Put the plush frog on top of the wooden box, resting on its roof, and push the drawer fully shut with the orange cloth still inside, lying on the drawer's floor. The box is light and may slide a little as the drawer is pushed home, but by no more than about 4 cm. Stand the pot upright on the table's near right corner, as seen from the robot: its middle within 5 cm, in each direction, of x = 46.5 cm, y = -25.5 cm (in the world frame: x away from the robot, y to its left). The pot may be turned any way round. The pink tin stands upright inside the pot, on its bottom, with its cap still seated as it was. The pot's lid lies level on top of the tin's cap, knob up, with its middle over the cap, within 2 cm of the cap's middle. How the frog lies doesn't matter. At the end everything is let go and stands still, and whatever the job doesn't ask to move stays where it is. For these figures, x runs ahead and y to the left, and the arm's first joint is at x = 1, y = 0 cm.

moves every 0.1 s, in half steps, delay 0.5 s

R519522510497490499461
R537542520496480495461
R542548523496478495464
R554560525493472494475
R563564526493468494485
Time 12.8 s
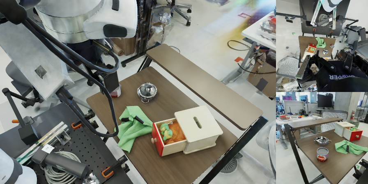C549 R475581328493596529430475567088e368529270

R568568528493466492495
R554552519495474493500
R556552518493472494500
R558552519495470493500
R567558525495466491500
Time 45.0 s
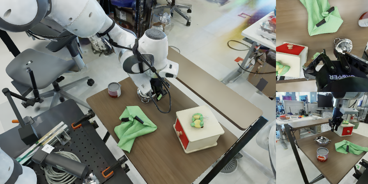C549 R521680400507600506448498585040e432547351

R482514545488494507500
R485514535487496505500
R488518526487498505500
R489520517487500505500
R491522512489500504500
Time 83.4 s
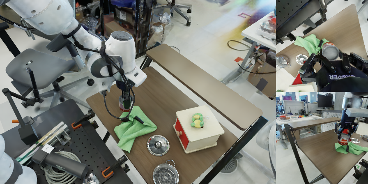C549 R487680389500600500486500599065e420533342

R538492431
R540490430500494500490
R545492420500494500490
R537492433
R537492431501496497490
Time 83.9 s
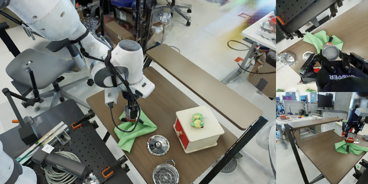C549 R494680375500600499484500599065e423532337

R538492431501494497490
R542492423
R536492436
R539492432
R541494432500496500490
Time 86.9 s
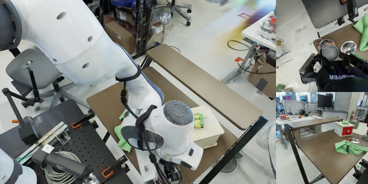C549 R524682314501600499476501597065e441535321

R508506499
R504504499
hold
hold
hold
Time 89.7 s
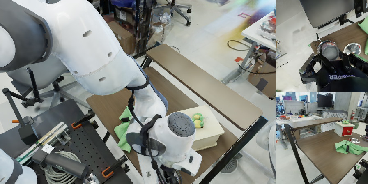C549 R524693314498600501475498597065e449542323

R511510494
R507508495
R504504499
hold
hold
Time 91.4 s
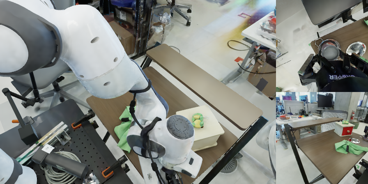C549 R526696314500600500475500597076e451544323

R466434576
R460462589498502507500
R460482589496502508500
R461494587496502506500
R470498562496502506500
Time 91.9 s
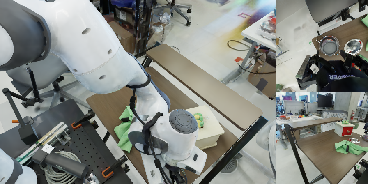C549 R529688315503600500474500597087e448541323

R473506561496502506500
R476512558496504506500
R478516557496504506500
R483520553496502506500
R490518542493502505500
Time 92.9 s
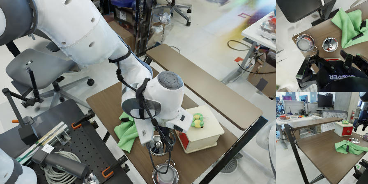C549 R523683345502600502473498596087e439537330

R503528509
R503528509
R505526509
R505520507
R506516504
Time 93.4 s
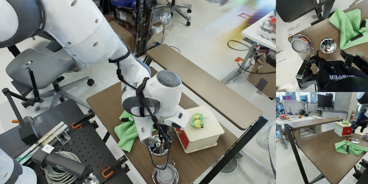C549 R522687348500600501473499596087e440539333

R505512502
R505510502
R505508502
R505508502
R504508501
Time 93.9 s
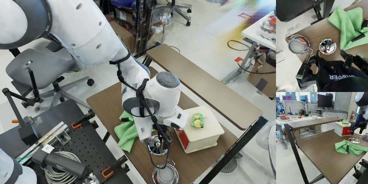C549 R521690349500600500473500596087e442541335

R503508501
R502504499
hold
hold
hold
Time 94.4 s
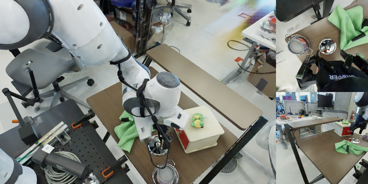C549 R522690349500600500474500597087e442542335

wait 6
R497514499500498500460
R497528499500498500460
R497536497500498500460
R497542497501500502462
R499540498501500502472
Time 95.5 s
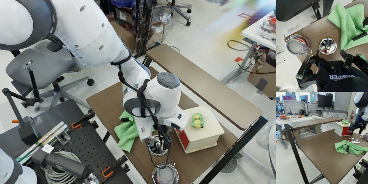C549 R522691349500600500475500597087e443543336

R503536501503500501483
R505532502502500499493
R506526504
R506524504
R506524504
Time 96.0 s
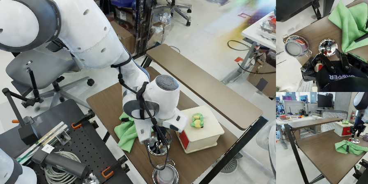C549 R521695349500600499475501597048e444544336

R506522504
R505518502
R505514502
R505510502
R505508502
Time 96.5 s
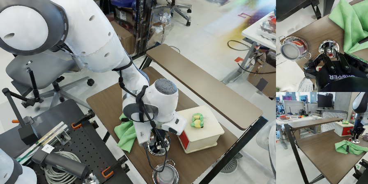C549 R521699349500600498476502597036e446547338

R505508502
R504508501
R504506501
R503504501
hold
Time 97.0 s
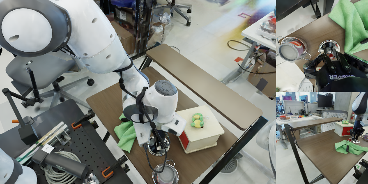C549 R521700349500600498476502597036e447548338

hold
hold
hold
hold
R497498499500500500464
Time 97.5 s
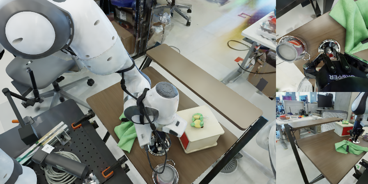C549 R522701349500600499475501597036e448549338

R497498499500500500464
R497498499500500500467
R497498499500500500477
R497498499500500500482
R497498499500500500482
R497498499500500500482
hold
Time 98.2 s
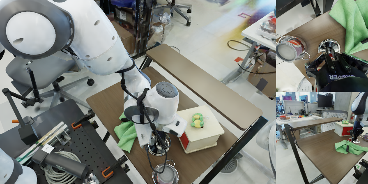C549 R522701349500600499475501597020e448549338

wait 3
R499464496
R498430494
R499392475
R495364457
R487374436
R484396423500500506490
R482422415500500506490
R483450408498500507490
R488466404498498507490
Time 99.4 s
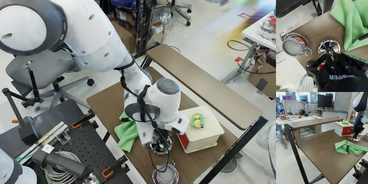C549 R525694348502600500475501597017e445545336

R491476401498498507490
R494490407498498507490
R494498415498498507490
R495504429498498507490
R495504453
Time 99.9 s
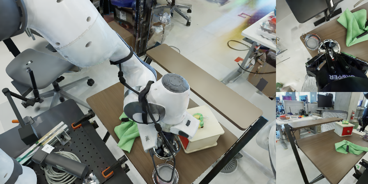C549 R526678334503600501476500597017e438535326

R496514472
R495522485
R495530493
R498532494
R502530495
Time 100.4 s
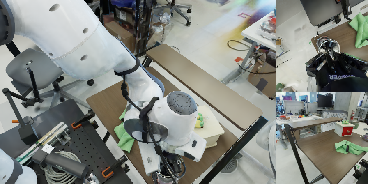C549 R527678317502600500475500597017e440534321

R509522495
R511520496
R512520498
R515522499
R515520499
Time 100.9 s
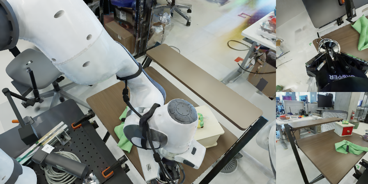C549 R525681314500600500475500597017e441535320

R515516499
R515510499
R516506498
R517506500
R515506499
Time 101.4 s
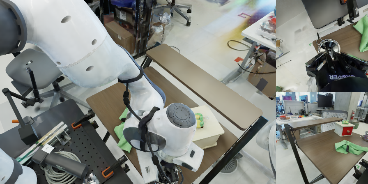C549 R524684314499600500475500597017e443536321

R508506499
R502504499
hold
hold
R499496503
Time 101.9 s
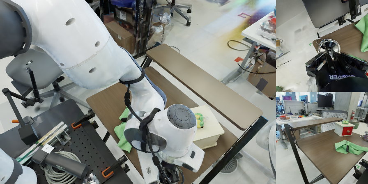C549 R525685314500600500475500597017e444537321

R498496501
R498496501
R496498501
R496498501
R496498501
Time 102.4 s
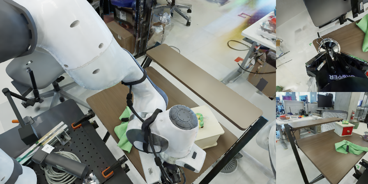C549 R526686314500600499475501597017e445538322

R496498501
R496496501502500499540
R496496501502500499540
R496496501500500500540
R496494501500500500540
R493466505500500500540
R492438507500500500540
R477410523500500500532
R462392537498500501522
R450406548499502503512
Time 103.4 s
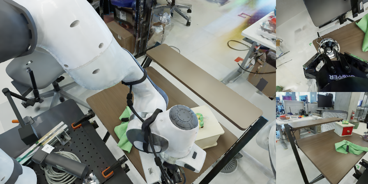C549 R527686314500600500475500597041e445538322

R444428550
R447454541
R455470529
R466482517
R473488512
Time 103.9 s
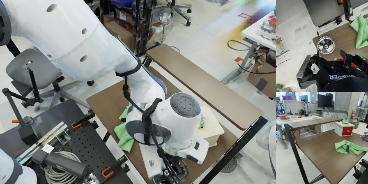C549 R526674317501600500473500596087e438533319

R476492509
R478492510
R478494510
R480492509
R480492509
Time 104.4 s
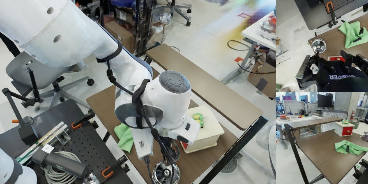C549 R520666326500600502473498596088e429526316

R483494506
R486494503
R489496498
R490498495
R492498495
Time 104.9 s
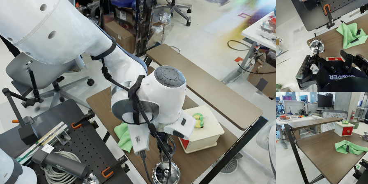C549 R517665328500600502473498596088e427525315

R492498495
R493498498
R496500499
hold
hold
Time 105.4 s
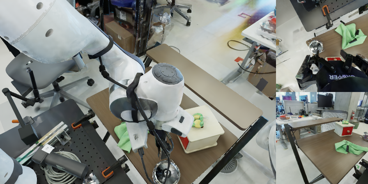C549 R516664330500600502474498596088e426525315

hold
hold
hold
hold
hold
